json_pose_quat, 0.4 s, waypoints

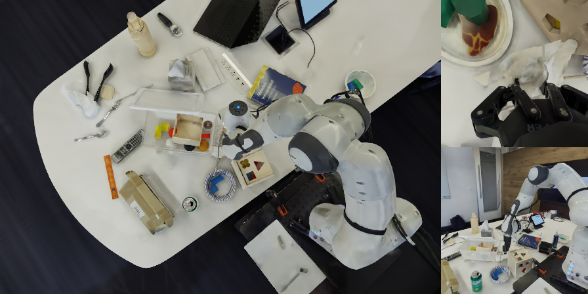R 525 69 50, -8 15 -99, -47 87 17, 41. Camera 354 265 1296, 14 -12 -98, -64 -77 0
{"arm": {"position": [0.525, 0.069, 0.050], "rotation": [0.018, 0.244, -0.966, -0.082], "gripper": 0.041}}

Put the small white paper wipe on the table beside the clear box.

{"arm": {"position": [0.532, 0.066, 0.036], "rotation": [0.019, 0.239, -0.968, -0.074], "gripper": 0.002}}
